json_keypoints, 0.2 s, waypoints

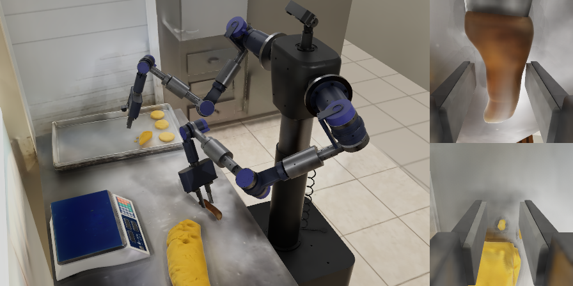R 610 -430 138, 31 -6 -95, -16 -99 1, 22. L 408 129 42, -15 41 -90, -94 -35 -1, 34. Camera 864 1473 1310, -28 -78 -56, -94 34 0
{"right": {"points": [573.3, -423.2, 251.8, 613.5, -409.3, 137.7, 606.7, -450.4, 137.9]}, "left": {"points": [425.6, 80.2, 149.8, 382.3, 119.7, 41.7, 433.2, 138.9, 42.0]}}

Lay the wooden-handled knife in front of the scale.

{"right": {"points": [572.4, -421.9, 249.3, 612.6, -409.1, 135.2, 606.0, -448.8, 135.5]}, "left": {"points": [426.2, 80.9, 164.8, 385.7, 121.1, 56.4, 431.4, 138.5, 56.8]}}
